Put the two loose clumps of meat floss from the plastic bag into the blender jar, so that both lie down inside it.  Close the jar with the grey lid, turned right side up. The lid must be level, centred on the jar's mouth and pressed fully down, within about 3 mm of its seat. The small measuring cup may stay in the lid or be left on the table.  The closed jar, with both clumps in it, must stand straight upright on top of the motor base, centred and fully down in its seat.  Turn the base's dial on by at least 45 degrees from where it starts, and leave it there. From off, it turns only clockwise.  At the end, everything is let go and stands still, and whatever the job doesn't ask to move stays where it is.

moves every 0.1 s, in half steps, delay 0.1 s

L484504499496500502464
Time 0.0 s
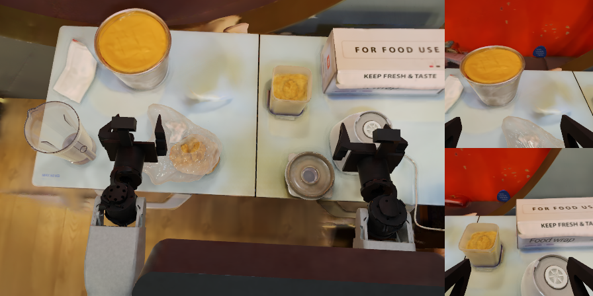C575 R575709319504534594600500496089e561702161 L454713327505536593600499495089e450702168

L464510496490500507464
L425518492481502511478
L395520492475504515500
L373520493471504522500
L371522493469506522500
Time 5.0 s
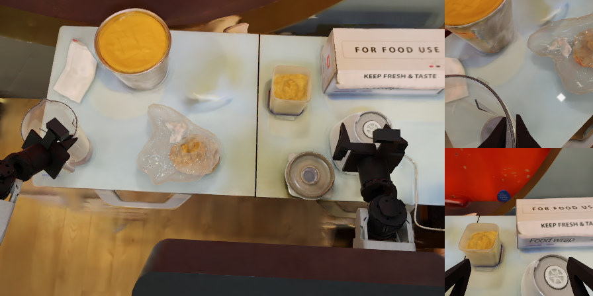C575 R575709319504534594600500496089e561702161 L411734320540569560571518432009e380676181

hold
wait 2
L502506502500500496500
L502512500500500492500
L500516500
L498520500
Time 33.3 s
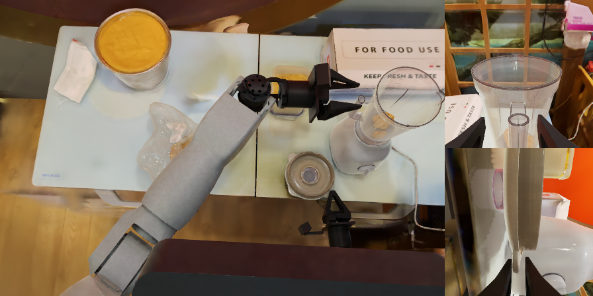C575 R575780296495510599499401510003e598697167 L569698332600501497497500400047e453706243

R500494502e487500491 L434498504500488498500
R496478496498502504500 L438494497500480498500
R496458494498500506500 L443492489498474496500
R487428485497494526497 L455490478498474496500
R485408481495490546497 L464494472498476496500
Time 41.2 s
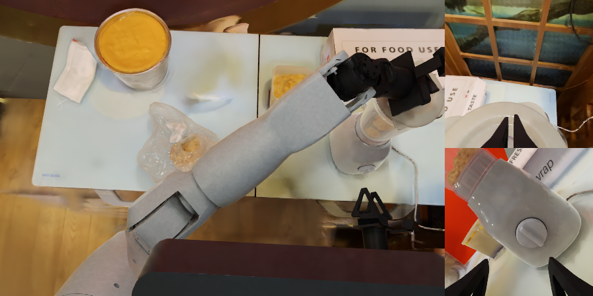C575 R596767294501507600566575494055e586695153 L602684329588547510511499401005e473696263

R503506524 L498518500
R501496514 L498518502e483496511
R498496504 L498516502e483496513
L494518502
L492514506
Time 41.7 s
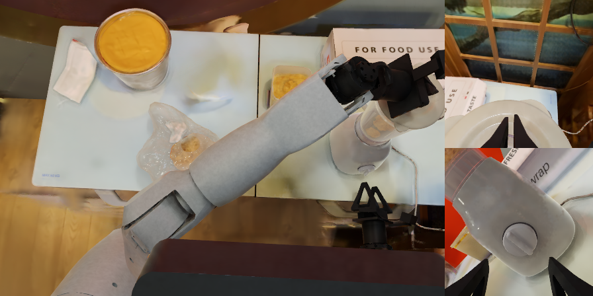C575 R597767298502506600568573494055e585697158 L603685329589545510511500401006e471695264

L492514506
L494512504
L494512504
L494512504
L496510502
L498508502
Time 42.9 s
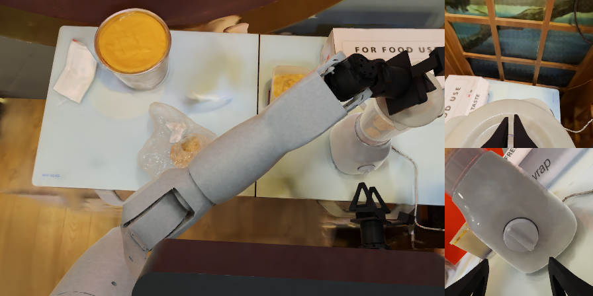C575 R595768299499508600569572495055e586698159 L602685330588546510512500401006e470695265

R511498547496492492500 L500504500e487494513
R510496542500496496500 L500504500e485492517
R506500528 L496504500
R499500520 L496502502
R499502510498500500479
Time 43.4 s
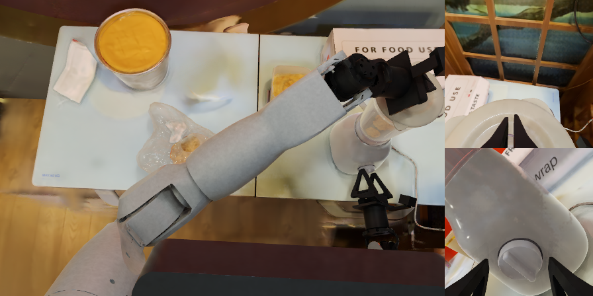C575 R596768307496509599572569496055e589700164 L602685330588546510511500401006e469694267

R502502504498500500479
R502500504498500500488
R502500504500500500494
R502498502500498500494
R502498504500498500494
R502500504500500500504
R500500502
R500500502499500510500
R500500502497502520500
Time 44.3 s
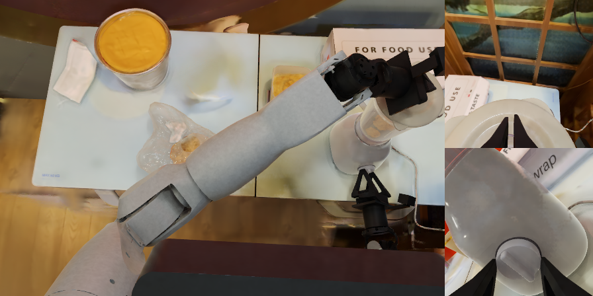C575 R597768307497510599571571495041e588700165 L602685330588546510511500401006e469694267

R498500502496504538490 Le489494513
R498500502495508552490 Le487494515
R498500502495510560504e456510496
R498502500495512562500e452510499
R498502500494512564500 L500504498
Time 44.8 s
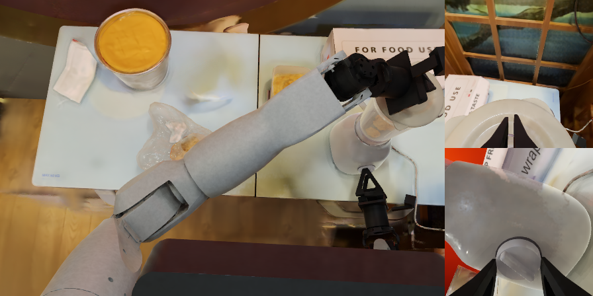C575 R597768307496512599532594489041e583701164 L602685330588546510512500401006e467693269

R498502502494512564500
R500504500493510560500 Le489494513
R498504500493510558500 Le487492515
R500504500494508542500e460506504
R500504500496506528500e466506504 L498504500
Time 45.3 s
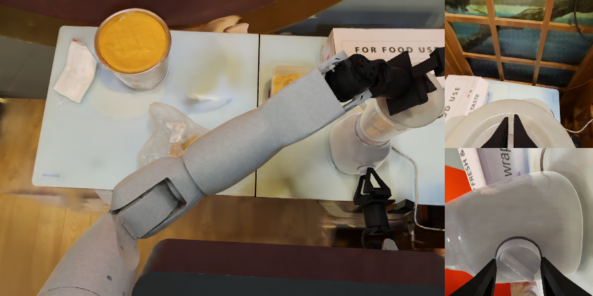C575 R597768307497515599479597485041e576702164 L602685330588546510512500401006e466692270

R498506500497504514500 L500504498
R498504500
R500502500498500500516 L496496498
R500502500498500500516 L494488498
R501500488500502500511 L480478497
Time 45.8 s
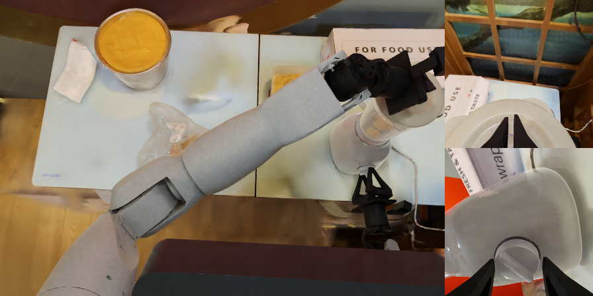C575 R596769307497516599473595484054e572702163 L602685330588546510512500401006e464692271

R502496472 L470466496e465492518
R489494453 L444466493e441494515
R480496435 L426464494
R477498441 L416464495
R477500453 L417464488502502494500
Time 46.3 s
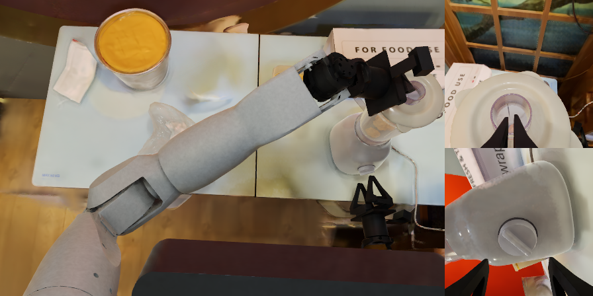C575 R594767298497516599473595484055e571700158 L586681330586549512514500401006e453692272

R489500475 L441472481500504494500
R496496492 L461478482500504494500
L485478489502502494500
L501474490502502494500e488494507
L511472487502504494500e499492510
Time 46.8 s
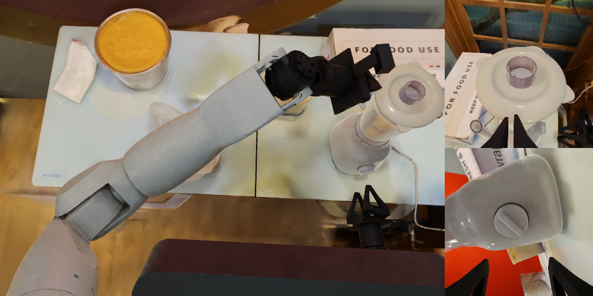C575 R592767295497516599473595484055e569698154 L575682329586550512514499401006e441692270

L511474489502504494500
L510470495504502494500
L510470497504502494500
L510480493502502494500
L506488496
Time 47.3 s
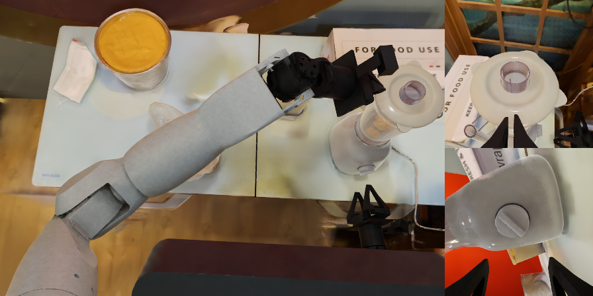C575 R592767295498516599473595484055e569698154 L576680328587548511513499401006e441692270

L504494496
L502496498
hold
hold
hold
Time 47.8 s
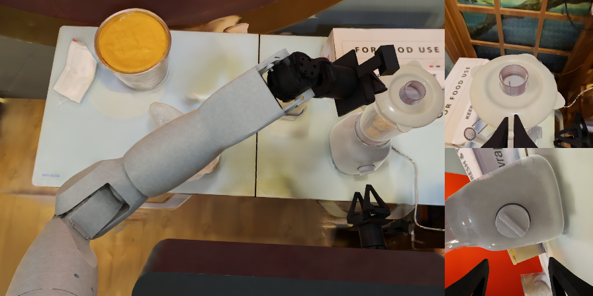C575 R592767295498516599473595484055e569698154 L576679327587548511512499401006e441692270

hold
hold
hold
hold
hold
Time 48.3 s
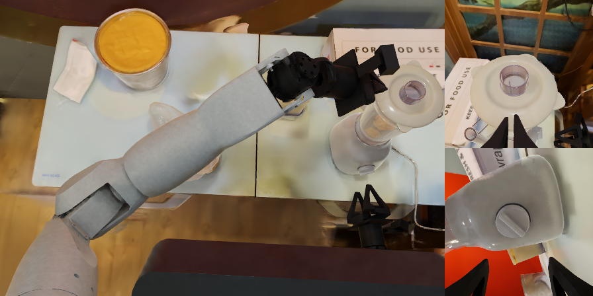C575 R592767295498516599473595484055e569698154 L576679328587548511513499401006e441692270

hold
hold
hold
hold
hold
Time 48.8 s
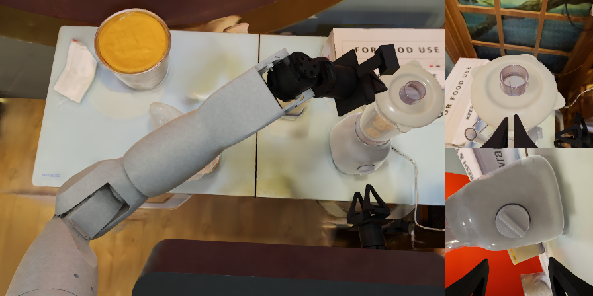C575 R592767295498516599473595484055e569698154 L576679328587548511513499401006e441692270

done
